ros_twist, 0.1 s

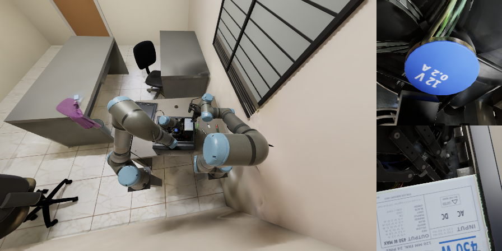R 428 -161 215, 7 28 -96, 95 -30 -2, 27. L 441 -63 87, 25 -47 -85, 88 48 0, 12. Camera -110 5 1075, 48 -12 -87, -13 -99 6

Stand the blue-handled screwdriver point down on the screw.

right_twist: {linear: {x: -0.038, y: -0.046, z: 0.001}, angular: {x: 0.05, y: 0.05, z: -0.21}}
right_gripper: {position: 0.027}
left_twist: {linear: {x: -0.008, y: 0.006, z: 0.013}, angular: {x: 0.00, y: 0.00, z: 0.00}}
left_gripper: {position: 0.012}
